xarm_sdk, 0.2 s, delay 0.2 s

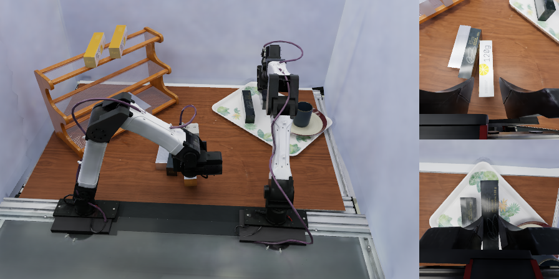R 617 -297 91, 70 6 -71, 8 -100 -1, 34. L 175 -14 83, 87 12 -48, 14 -99 1, 62. Camera -719 -123 1005, 74 3 -67, 5 -100 1
right.set_servo_cartesian([616.7, -296.9, 91.2, -179.5, -44.6, 4.3])
right.set_gripper_position(333)
left.set_servo_cartesian([174.9, -13.6, 83.3, 178.9, -61.3, 8.9])
left.set_gripper_position(610)

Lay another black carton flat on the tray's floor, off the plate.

right.set_servo_cartesian([617.8, -298.6, 70.5, -180.3, -45.2, 4.8])
right.set_gripper_position(0)
left.set_servo_cartesian([175.7, -11.9, 61.6, 179.4, -60.8, 9.0])
left.set_gripper_position(609)
